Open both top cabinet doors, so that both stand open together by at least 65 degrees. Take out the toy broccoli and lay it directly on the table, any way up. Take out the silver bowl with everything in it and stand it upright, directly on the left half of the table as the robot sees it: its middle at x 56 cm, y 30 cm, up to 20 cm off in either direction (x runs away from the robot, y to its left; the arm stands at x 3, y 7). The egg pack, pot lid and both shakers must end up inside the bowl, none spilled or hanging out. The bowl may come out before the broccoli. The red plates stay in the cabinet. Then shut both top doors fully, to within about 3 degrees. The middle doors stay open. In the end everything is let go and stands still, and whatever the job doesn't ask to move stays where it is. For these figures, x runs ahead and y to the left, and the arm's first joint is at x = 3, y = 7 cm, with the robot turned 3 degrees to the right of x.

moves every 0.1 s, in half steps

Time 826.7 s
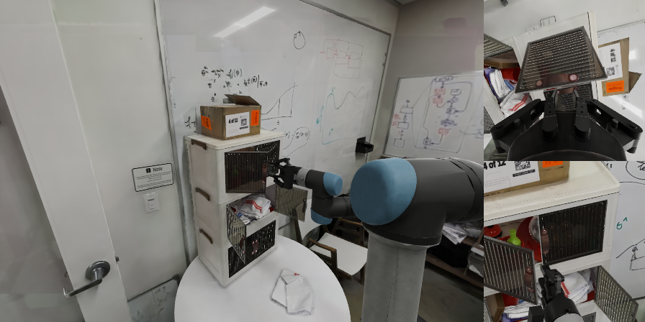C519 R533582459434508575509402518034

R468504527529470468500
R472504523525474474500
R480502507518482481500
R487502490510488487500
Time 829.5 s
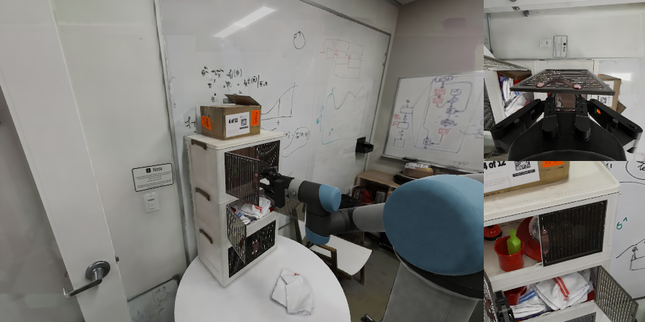C519 R517582431433509574494400507034

R479500476500504500500
R480500477
R479500478
R480500480500504500500
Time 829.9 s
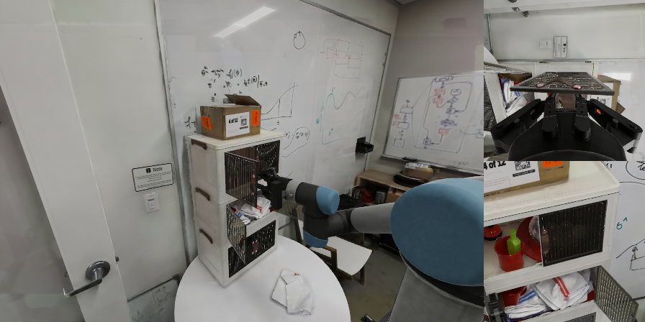C519 R515582428434509574494400507034

R481500482
R485500484
R486500485
R488500487
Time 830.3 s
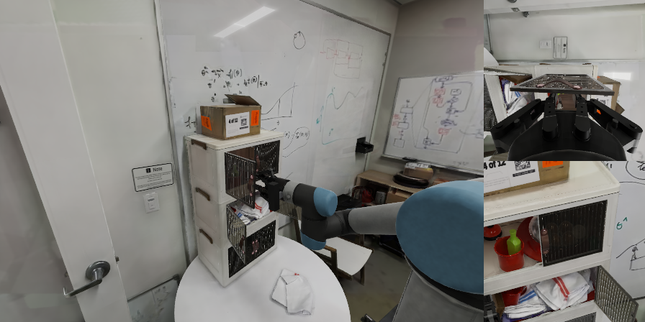C519 R513582426435509575494400507034

R489502488
R490502490
R490502490
R491500492
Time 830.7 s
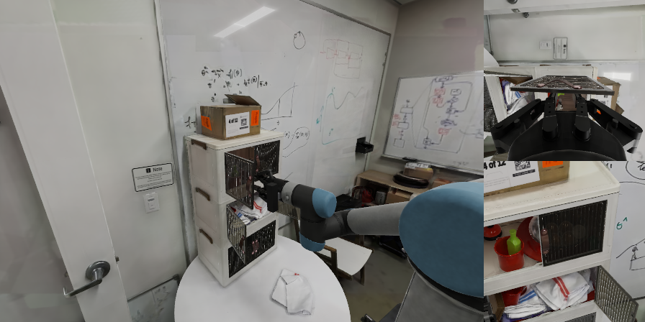C519 R512582425435509575494400507034

R491500492
R492500493
R492500493
R494500495
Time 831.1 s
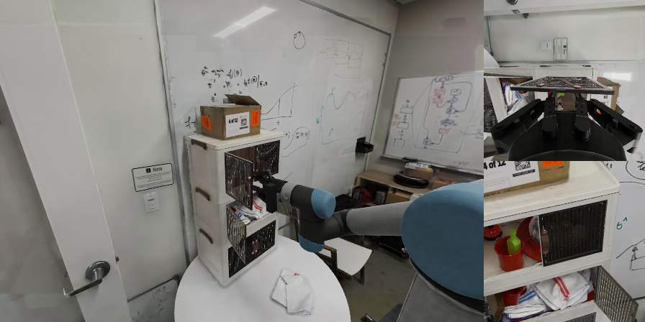C519 R511582424435509575494400507034

R494500495
R494500495
R494500495
R494500495
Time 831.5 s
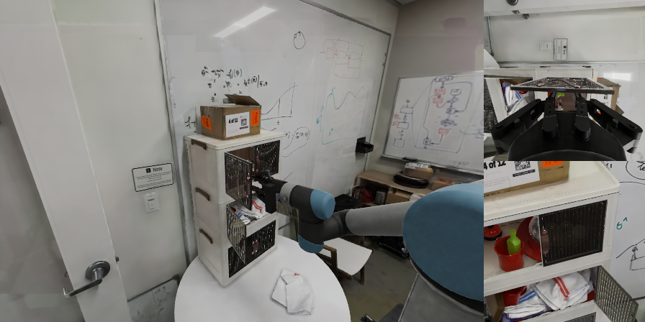C519 R510582423435509575494400507034

R494500495
R494500495
R494500495
R495500496
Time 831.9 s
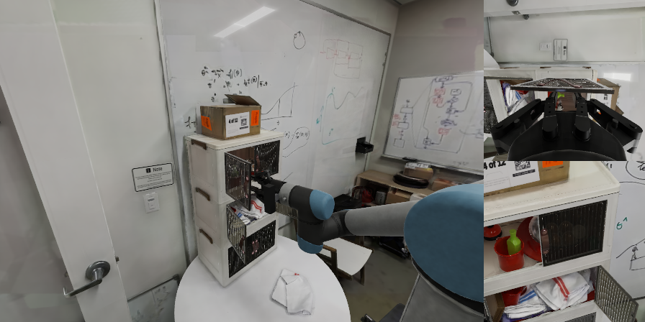C519 R509582423435509575494400507034

R496500498
hold
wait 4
R500496527500504500500
R503488595500512500500
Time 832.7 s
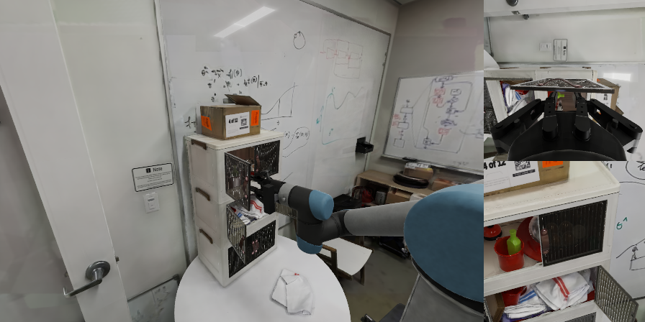C519 R509582423435509576494400507034

R509480686500522500500
R520480772500532500500
R520484737500528500500
R532494768500530500500
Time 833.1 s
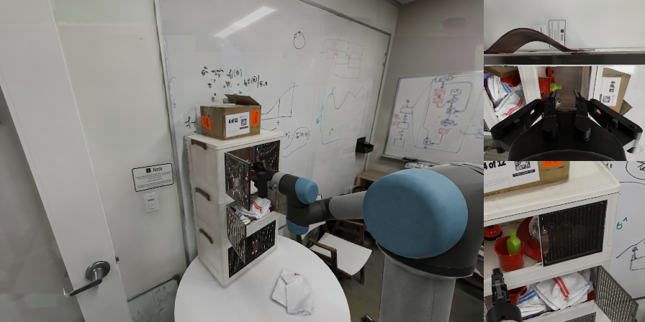C519 R510580448443509582495400507034

R539504760500530500500
R535506704500524500500
R533510668500520500500
R524508606500514500500
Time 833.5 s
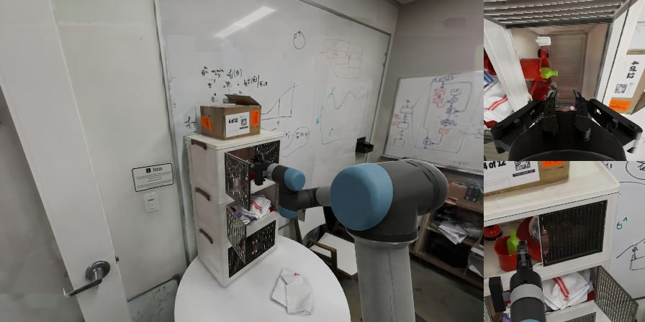C519 R513580474452508587496400507034

R519506566499508498500
R513504538
R510504520
R508502511
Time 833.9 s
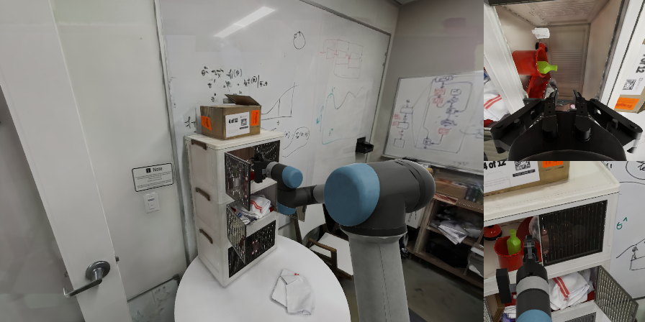C519 R514580479454509588496400508034

R506502508
R506502505
R504502502
hold
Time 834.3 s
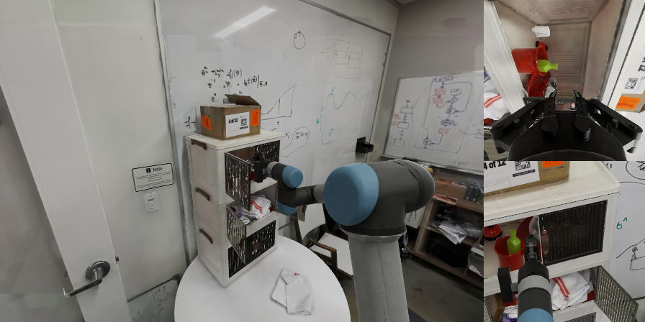C519 R515581480454509588496400508034

hold
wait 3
R494500509501508502500
R491502522501516502500
R487502532501522502500
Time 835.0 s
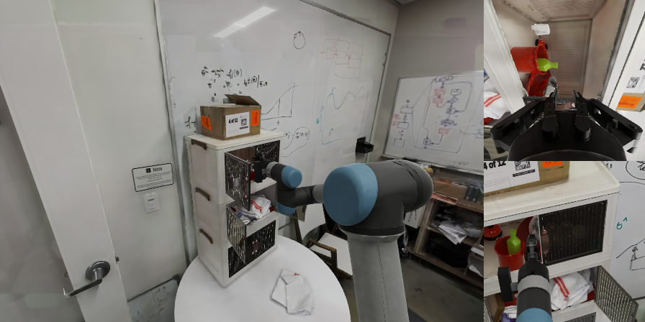C519 R515581481457509590496400508034

R484502539500526500500
R484502542500528500500
R483502545500530500500
R485502546500530500500
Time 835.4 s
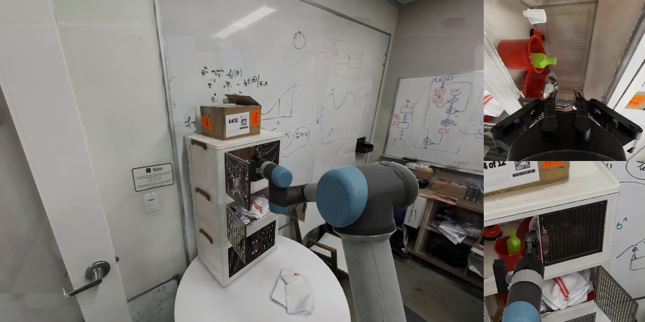C519 R514581486467509594497400508034

R485502546500530500500
R491502539500522500500
R495502531500516500500
R497500520500508500500
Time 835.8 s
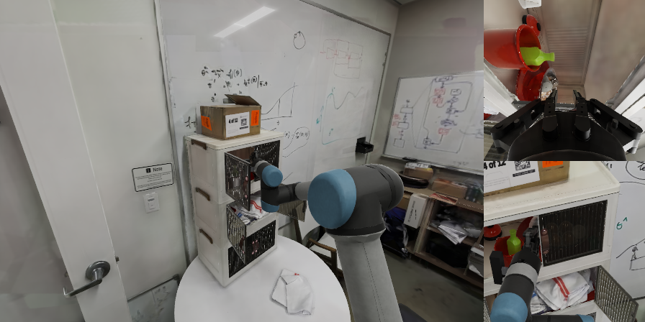C519 R513582491477509597497400509034

R498500511
R505500496
R514500485
R521500474
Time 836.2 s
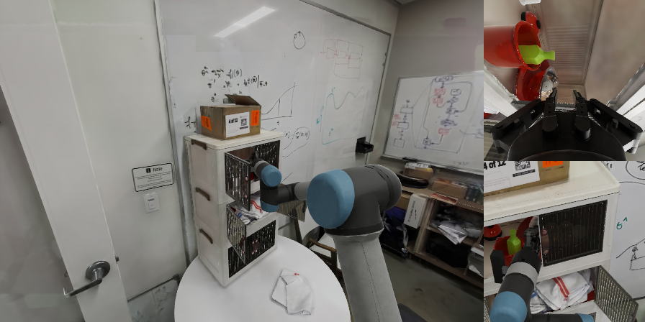C519 R514582492478509597497400509034

R527496470
R532494466
R537494465
R539494466
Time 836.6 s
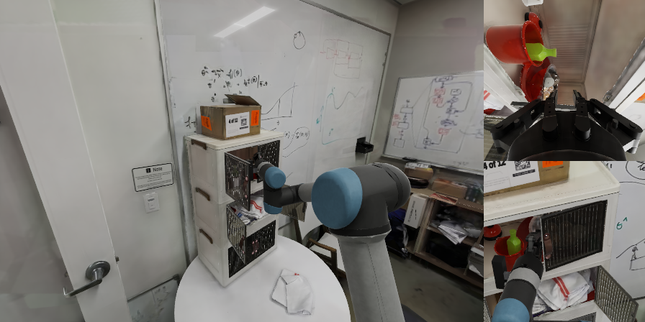C519 R517582489478510597497400509034

R539494466
R541494467
R541494467
R542494469
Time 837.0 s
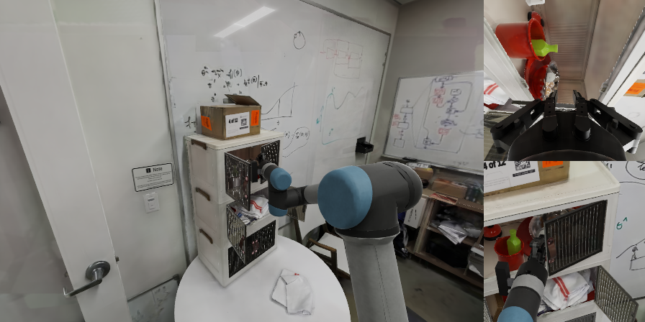C519 R522582484478510597497400509034

R543494471
R542494473
R542494473
R544494475
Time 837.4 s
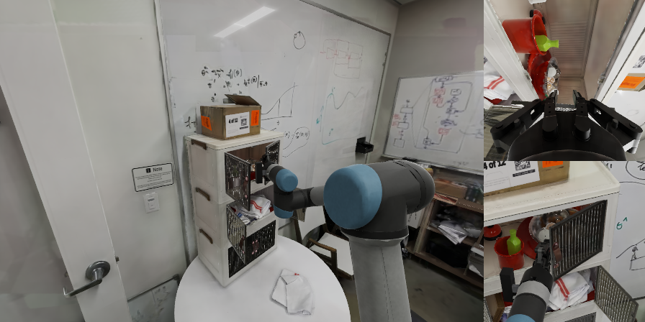C519 R526582481478510597497400509034

R544494475
R545494477500498500500
R546494478
R547494480498496501500
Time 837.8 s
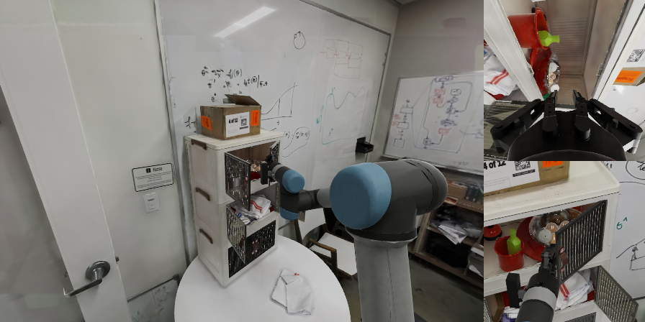C519 R532582479478510597497400510034

R547494480497496500500
R547494483497494500500
R547496483497494500500
R548496484496492498500
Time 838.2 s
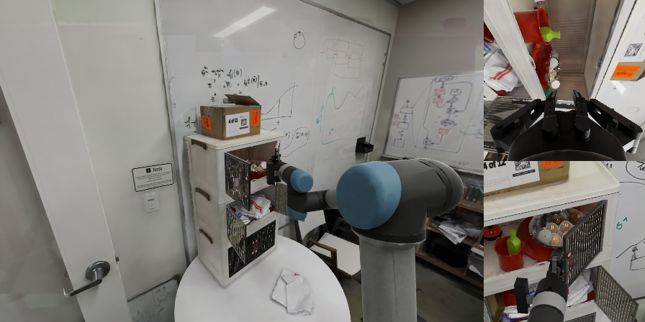C519 R538582477476511596497401511034

R546498485494492499500
R548498487494492499500
R549498489494492499500
R547498490494492499500
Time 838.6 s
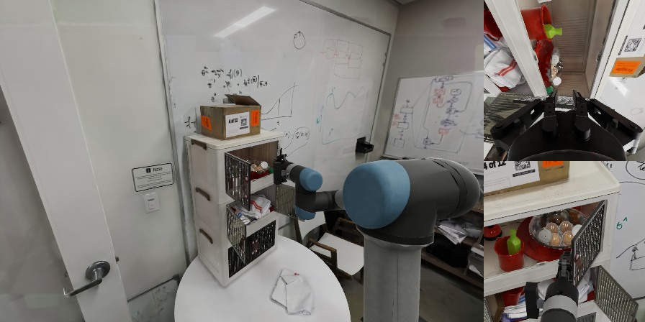C519 R544582475473514595496401513034

R548496491496492498500
R550496493496492498500
R549496496496492498500
R549498496496492498500
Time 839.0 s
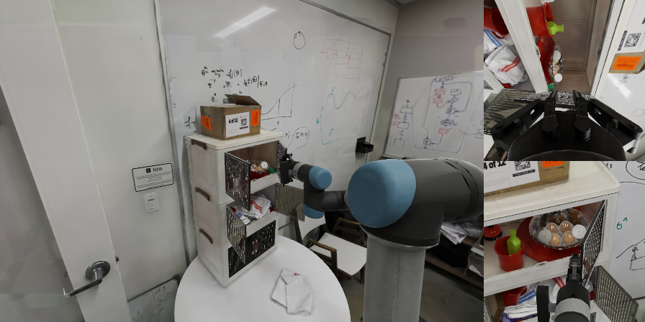C519 R549582475470516594495401515034

R548498497494492499500
R549498499494492499500
R548498501494492499500
R550498503496492498500
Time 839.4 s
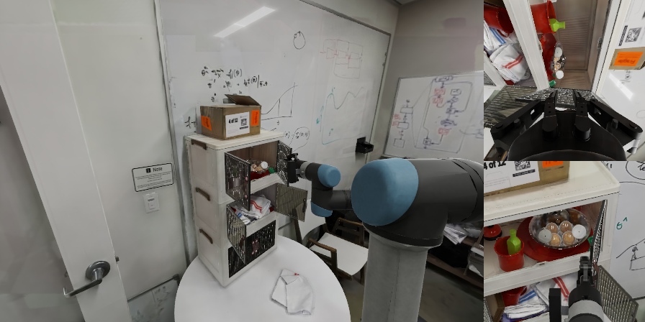C519 R555582475467518593494402517034

R548498504496492498500
R549498506496492498500
R548498507496492498500
R548498507496492498500
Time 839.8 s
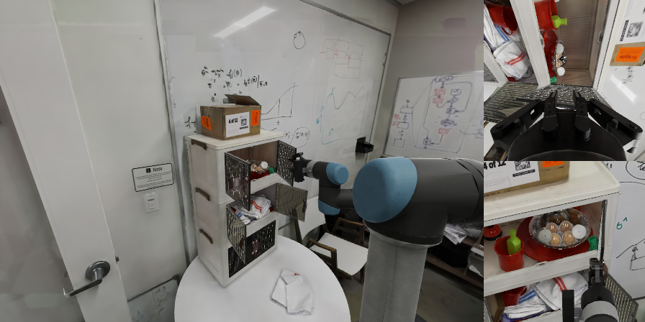C519 R560583475464520591493402518034

R547496510496492498500
R546496511496492498500
R545494514496492498500
R540494513496492498500
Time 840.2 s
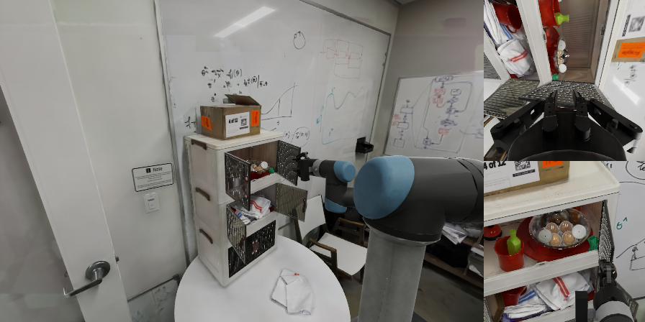C519 R567583477461522589491403520034

R536494511497494500500
R513496510492494496500
R493498510485494494500
R474500512480492490500
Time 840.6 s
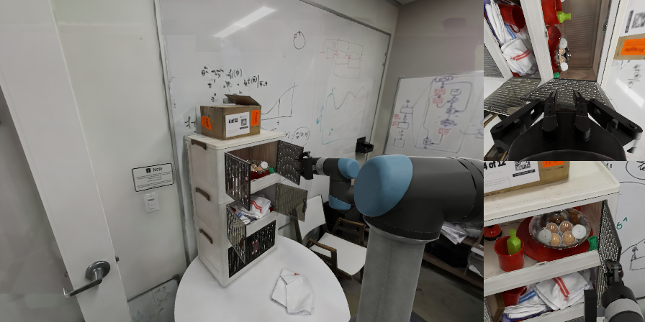C519 R569584478459526588489403524034

R462500513476490488500
R456502515475490486500
R455502516475490486500
R453504517476490485500
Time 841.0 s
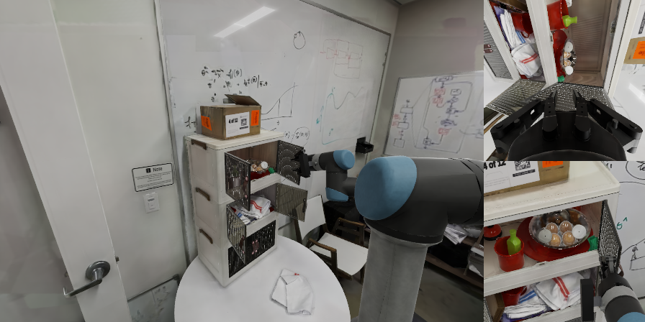C519 R565585480458536583484407532034

R454506519476490485500
R456508521478490484500
R455510523478490484500
R456512525479490486500
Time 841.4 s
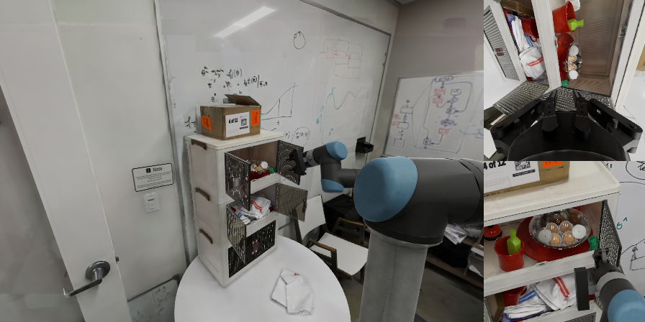C519 R560586483457548577476412541034

R458514527479488486500
R458514527479488486500
R458514527479488486500
R459514525479490486500
